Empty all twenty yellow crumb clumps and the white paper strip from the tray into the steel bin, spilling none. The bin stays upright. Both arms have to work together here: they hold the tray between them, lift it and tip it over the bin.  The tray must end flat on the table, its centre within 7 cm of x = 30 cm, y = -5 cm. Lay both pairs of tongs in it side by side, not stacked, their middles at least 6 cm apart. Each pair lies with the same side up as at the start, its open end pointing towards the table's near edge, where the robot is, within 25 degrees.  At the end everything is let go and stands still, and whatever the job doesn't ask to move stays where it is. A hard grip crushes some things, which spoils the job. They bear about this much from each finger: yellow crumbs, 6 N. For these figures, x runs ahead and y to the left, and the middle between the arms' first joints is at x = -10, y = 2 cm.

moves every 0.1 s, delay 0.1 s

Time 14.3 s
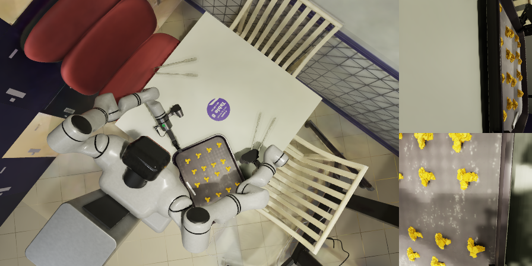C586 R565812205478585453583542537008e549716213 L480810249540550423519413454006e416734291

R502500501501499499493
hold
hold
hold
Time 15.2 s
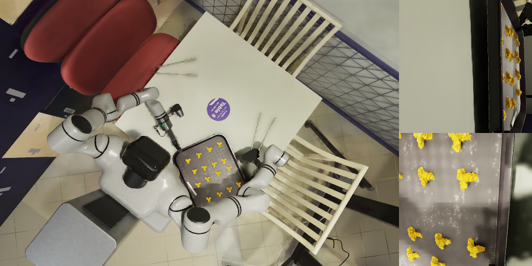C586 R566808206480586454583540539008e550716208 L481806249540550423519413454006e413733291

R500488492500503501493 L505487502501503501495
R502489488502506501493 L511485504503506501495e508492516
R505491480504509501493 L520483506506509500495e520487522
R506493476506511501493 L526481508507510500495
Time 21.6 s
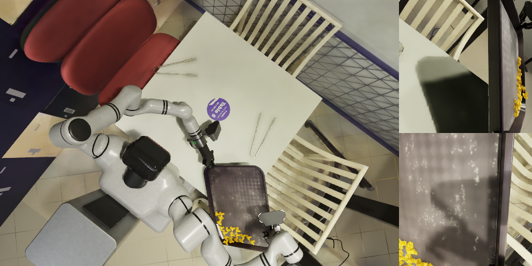C586 R585773161514598483598489515008e532699145 L521789230540554426463435433006e439723296

R500498498 Le502496504
R499499499 L501499501
hold
hold
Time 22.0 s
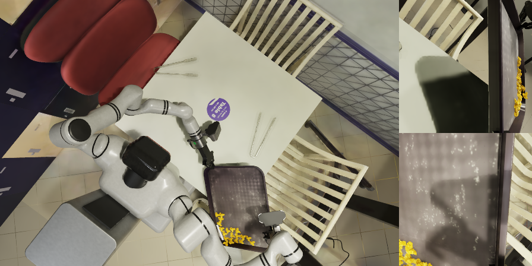C586 R585772161514598483598489515008e531699145 L521789230540554426463435433006e440723296

R498502493502502499493 L504498499502501499495
R497504488504503498493 L507496498505502498495
R496506485506504497493 L507495498506503497495
R495507485507505497493 L508495498507504497495
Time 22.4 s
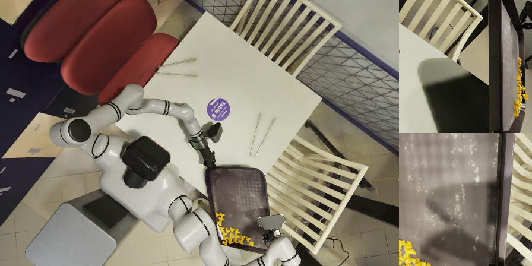C586 R585773157516598488598485511008e526700143 L523788229539557428460440431006e442721297

R494507484507505498493 L508494497507504497495
R494507484507505498493 L508493497508504497495e515482508
R493509482508505498493 L508492496508505497495e518477508
R493510482509506498493 L510490496509505497495
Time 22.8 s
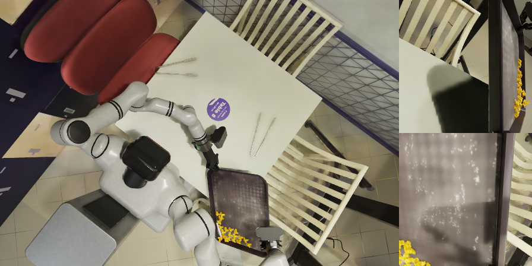C586 R583776151519598497598481503008e517701140 L526785227537563431454449428006e448715298

R493510481509507498493 L510489495509505498495
R493511481509506498493 L510488494509506498495
R492510482509506499493 L508487493509505498495
R492508483508506499493 L507486492510505498495
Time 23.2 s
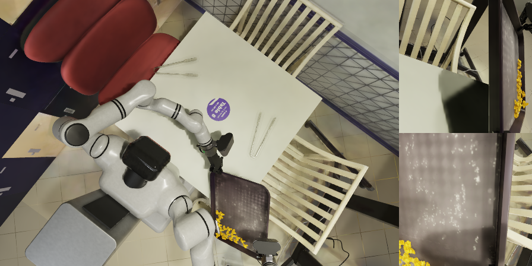C586 R580780143521597508598480493008e511702139 L530780224533570437448458426006e456705298

R492508484508506498493 L507485493510505497495
R492508484509505498493 L506484492509505497495
R492507485508505498493 L505486491508505498494
R494505486507505498493 L506488492508505498495e516473489
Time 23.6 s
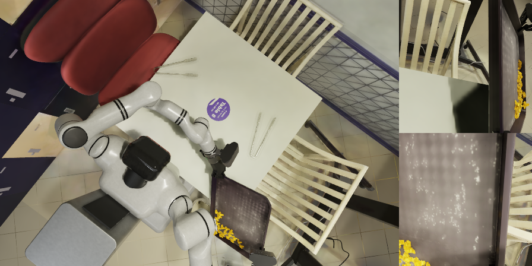C586 R577783136524596518596479484008e507703139 L532774220532577444442469425006e463696295

R495504487505505497493 L505492492506504497495e513478490
R496502488504504497493 L505495493505504496495
R496502488504504497493 L504497493504503497495
R496502488503504497493 L504498492503503497495
